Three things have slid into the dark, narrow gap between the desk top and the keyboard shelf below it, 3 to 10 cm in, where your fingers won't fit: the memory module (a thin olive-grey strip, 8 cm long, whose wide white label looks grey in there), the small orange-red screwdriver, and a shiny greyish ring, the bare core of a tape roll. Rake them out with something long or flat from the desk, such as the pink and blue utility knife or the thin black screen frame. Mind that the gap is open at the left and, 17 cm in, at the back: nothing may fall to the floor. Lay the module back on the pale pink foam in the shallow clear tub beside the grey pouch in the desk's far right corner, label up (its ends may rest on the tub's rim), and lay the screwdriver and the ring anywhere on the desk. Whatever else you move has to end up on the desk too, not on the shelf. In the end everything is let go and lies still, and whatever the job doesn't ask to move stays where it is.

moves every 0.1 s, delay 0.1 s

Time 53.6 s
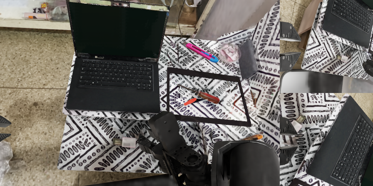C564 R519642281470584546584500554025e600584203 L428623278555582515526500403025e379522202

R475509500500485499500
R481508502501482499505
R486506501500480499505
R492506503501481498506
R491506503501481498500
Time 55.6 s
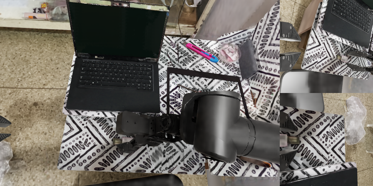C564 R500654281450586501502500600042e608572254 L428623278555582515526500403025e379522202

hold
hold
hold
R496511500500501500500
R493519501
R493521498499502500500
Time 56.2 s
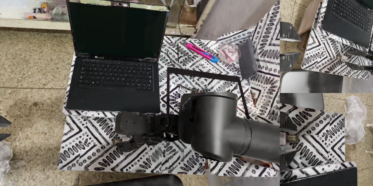C564 R499657281450586502502499600042e607573254 L428623278555582515526500403025e379522202

R496514498
R497512498
R496511499
R497510498
R497508498
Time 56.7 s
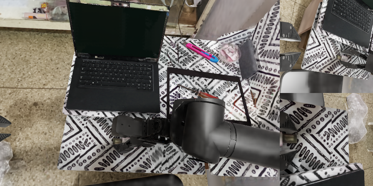C564 R497664282450586502504500600042e603576253 L428623278555582515526500403025e379522202

R498505498
R499505497
R499506498
R499507497
R499506497
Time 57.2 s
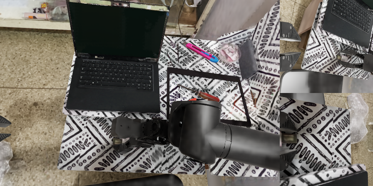C564 R497667282450586502504500600042e602576252 L428623278555582515526500403025e379522202

R499504498
R500503498
R501503497
R501503497
R501503497
R501503497
R501503497
R501503497
R502503497
R502503497
R502503497
R502503497
R502503497
R502503497
R502500497499501499460
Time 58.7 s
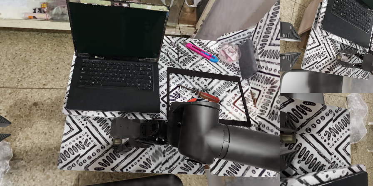C564 R496667282449586503504499600042e602577252 L428623278555582515526500403025e379522202

R502498497499501499460
R502499499500500499468
R501500499500500500479
R501500500500500500479
R500500500500500500479
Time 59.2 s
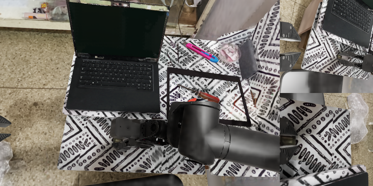C564 R496667281450586502504500600022e602577252 L428623278555582515526500403025e379522202

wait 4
R500482500
R500464500
R500450508501501501490
R504447512501503501490
R510463519502511502490
R515480524502517502490
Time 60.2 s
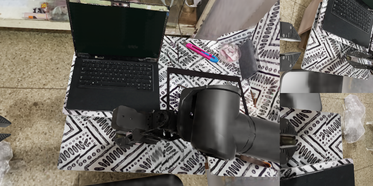C564 R499649283451587504509500600022e605574253 L428623278555582515526500403025e379522202

R522493521500519501490
R522493524501520502490
R523494524500520502490
R523495524500519502490
R522495526501520502490
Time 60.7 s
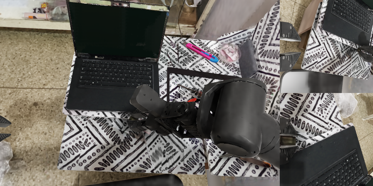C564 R510644296454586523542498591022e608578242 L428623278555582515526500403025e379522202

R522495524500520502490
R522495524500520502490
R523494526501520502490
R523495524500520502490
R524496525500520502490
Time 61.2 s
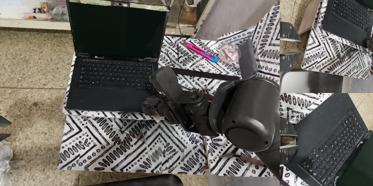C564 R523642310463584540572498570022e602584231 L428623278555582515526500403025e379522202

R524496525501520502490
R525497524501520501490
R525498523500520502490e482506495
R526497523500520502490e485504499
R529498524500515501490
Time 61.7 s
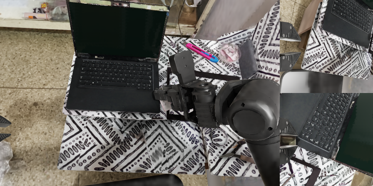C564 R536640322479583551592499540022e592589226 L428623278555582515526500403025e379522202

R527497524500510501490
R530496525500509500490
R520497518500507501490e509496511
R521497517501507501490e513495510
R529500519500508499490
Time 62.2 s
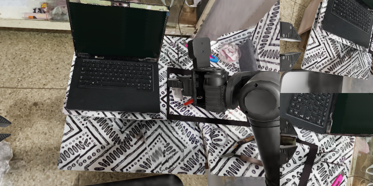C564 R548640333487583554597501523022e591588230 L428623278555582515526500403025e379522202

R532499522500509500490
R521498516500506500490
R521498516500506500490e509495510
R526498519500508501490e511494512
R534499522500509500490
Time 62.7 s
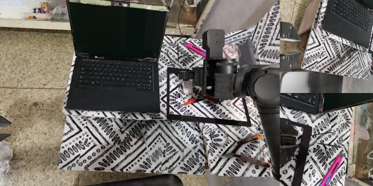C564 R561640341494584554599501511022e594587234 L428623278555582515526500403025e379522202

R523499515500506500490
R522498516501506500490
R527498519501508500490
R533498522500510500490
R523497516500507500490
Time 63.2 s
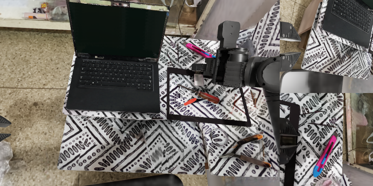C564 R575641350501584554600500498022e596585240 L428623278555582515526500403025e379522202

R522497517501506500490e505494512
R527499519500508500490e505493515
R533499521500509499490
R521497516501506500490
R522497516500506500490
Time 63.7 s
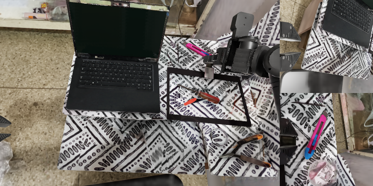C564 R588641358508584553599500485022e596582247 L428623278555582515526500403025e379522202

R526499518500508501490
R528496520501508500490
R523497516500507500490
R518497514500505500490
R515498512501504500490
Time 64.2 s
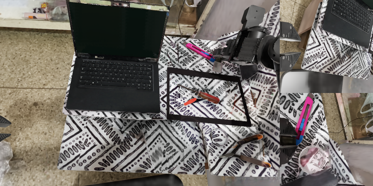C564 R599641365514585551596500473022e596578254 L428623278555582515526500403025e379522202

R512498509501504500490
R509499507500503500490
R508498507
R507498506501502501490
R506498505
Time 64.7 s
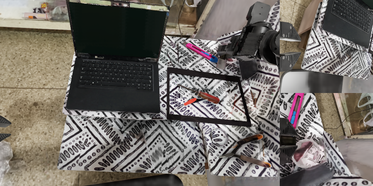C564 R604641369517585550595500469022e596576257 L428623278555582515526500403025e379522202

R506498504500502500490
R506497505
R506498505500502500490
R504498504
R502498503
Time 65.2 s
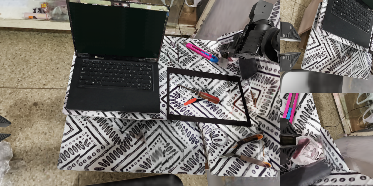C564 R607641370518585549594500466022e596575259 L428623278555582515526500403025e379522202

R501498502
hold
R500498501
R500498501
R500499501
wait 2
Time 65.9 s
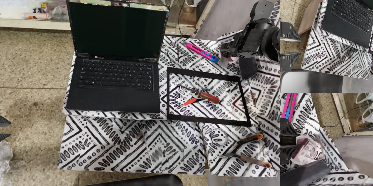C564 R607640371518585550594500466022e596574260 L428623278555582515526500403025e379522202

hold
R509503511
R516505520499500500490
R518503520
R514502517499500500490
R511504512
R510503511499500500490
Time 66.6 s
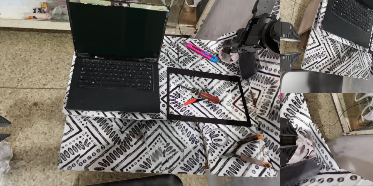C564 R613643379517586548594500466022e597567269 L428623278555582515526500403025e379522202

R507504509
R507502507499500500490
R504503503
R502503502
R501506501
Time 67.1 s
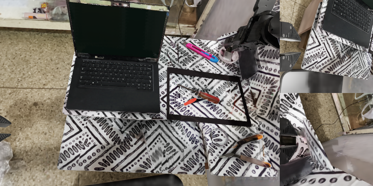C564 R616645382517586547594500466022e595561275 L428623278555582515526500403025e379522202

R500506501
R500506500
R500504500
hold
hold
